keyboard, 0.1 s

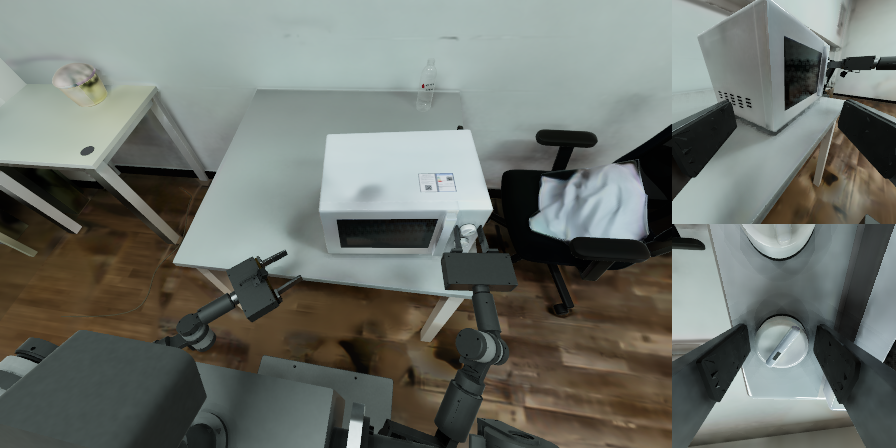R 295 718 428, 6 0 100, -100 0 6, 52. L -198 768 370, 85 0 52, 52 0 -85, 86. Base. Camera 1642, -7 83 55, 100 9 0

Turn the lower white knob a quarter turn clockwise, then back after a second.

R> a1 f5 s3 x1
